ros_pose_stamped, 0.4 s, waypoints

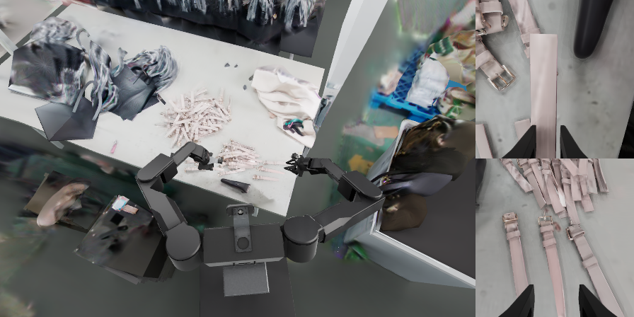R 446 -279 122, 35 74 -57, 90 -43 0, 31. L 479 142 94, -6 -28 -96, -97 24 -1, 17. Camera -139 9 1354, 47 -1 -88, -7 -100 -2
right_pose: {position: {x: 0.4455, y: -0.2787, z: 0.1224}, orientation: {x: -0.748, y: -0.474, z: -0.392, w: 0.247}}
right_gripper: {position: 0.0315}
left_pose: {position: {x: 0.4790, y: 0.1425, z: 0.0936}, orientation: {x: 0.608, y: -0.781, z: 0.092, w: 0.110}}
left_gripper: {position: 0.0165}

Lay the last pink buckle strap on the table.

right_pose: {position: {x: 0.4455, y: -0.2786, z: 0.1224}, orientation: {x: -0.749, y: -0.475, z: -0.390, w: 0.247}}
right_gripper: {position: 0.0318}
left_pose: {position: {x: 0.4593, y: 0.2190, z: 0.0486}, orientation: {x: 0.691, y: -0.709, z: 0.099, w: 0.103}}
left_gripper: {position: 0.0107}
